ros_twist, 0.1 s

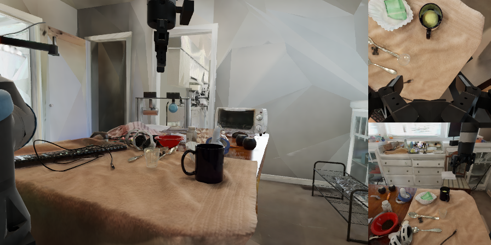R 367 -15 304, 0 0 -100, -67 -74 0, 85. Camera -11 -417 205, 76 64 -9, 64 -77 3

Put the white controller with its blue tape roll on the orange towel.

twist: {linear: {x: 0.306, y: -0.039, z: 0.017}, angular: {x: 0.00, y: -0.01, z: -0.15}}
gripper: {position: 0.085}
